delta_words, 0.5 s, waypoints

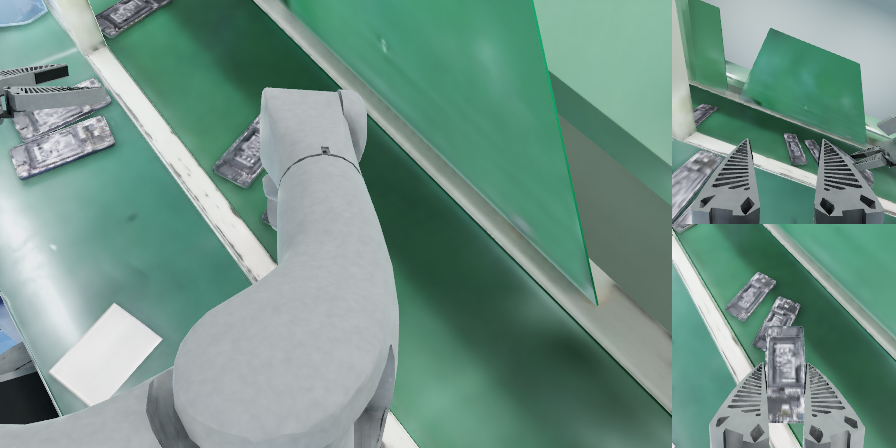R -32 765 476, 0 94 35, 100 0 1, 70. L -362 633 630, 74 39 54, 66 -33 -67, 119. Camera 834, 0 85 53, 100 0 0

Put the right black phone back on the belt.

R right 62 down 37 near 1 cw 9 close 34 L close 1
